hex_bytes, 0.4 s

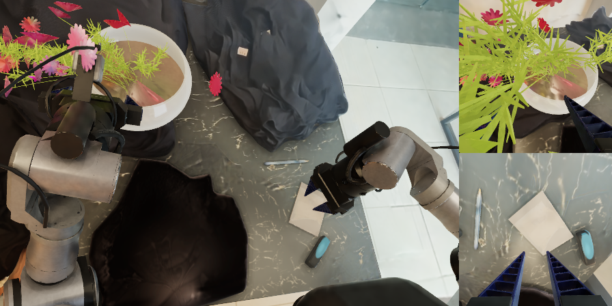R 459 783 242, 1 100 -1, 51 -1 -86, 39. L -74 630 373, 1 58 81, 100 -1 -1, 103. Camera 851, 27 88 39, 96 -29 0

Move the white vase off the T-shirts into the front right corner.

762A358047FE7FC65B8B9800800800800800800000
